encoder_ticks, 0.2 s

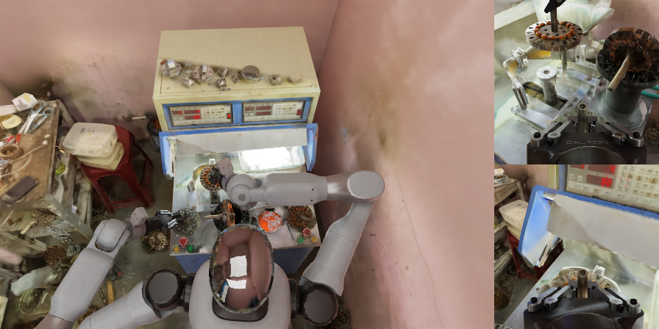R joints -128 -67 116 117 144 -17 60, 460 145 266, 60 43 -67, 58 -82 0, 13. L joints 150 -34 -115 -136 -62 25 41, 298 243 167, 50 -60 -63, -76 -64 2, 13. Camera -107 -6 1263, 52 2 -86, 6 -100 2
595,1286,3367,3381,3685,1853,2735,13,3757,1666,744,497,1341,2331,2510,13

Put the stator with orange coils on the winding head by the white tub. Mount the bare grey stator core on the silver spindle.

595,1287,3368,3380,3684,1853,2736,0,3752,1665,739,497,1339,2326,2513,0
